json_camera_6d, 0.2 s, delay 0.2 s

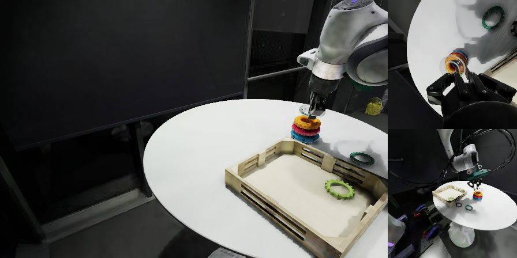R 406 -54 729, 16 66 73, -29 74 -61, 23. Camera 436, -5 -88 -47
{"arm": {"position": [0.406, -0.054, 0.729], "rotation": [0.943, 0.111, -0.313, -0.289, 0.740, -0.607], "gripper": 0.023}}

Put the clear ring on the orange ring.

{"arm": {"position": [0.402, -0.055, 0.742], "rotation": [0.950, 0.106, -0.295, -0.275, 0.735, -0.620], "gripper": 0.000}}
